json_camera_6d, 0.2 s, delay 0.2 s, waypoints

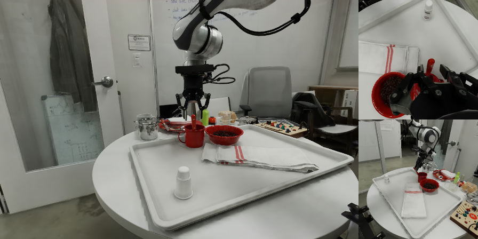R 51 -6 660, -2 98 -18, -99 0 13, 45. Camera 300, -3 -97 -25
{"arm": {"position": [0.051, -0.006, 0.660], "rotation": [-0.130, -0.185, -0.974, -0.991, 0.002, 0.132], "gripper": 0.045}}

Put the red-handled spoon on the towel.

{"arm": {"position": [0.054, 0.006, 0.659], "rotation": [-0.132, -0.187, -0.973, -0.991, 0.002, 0.134], "gripper": 0.046}}
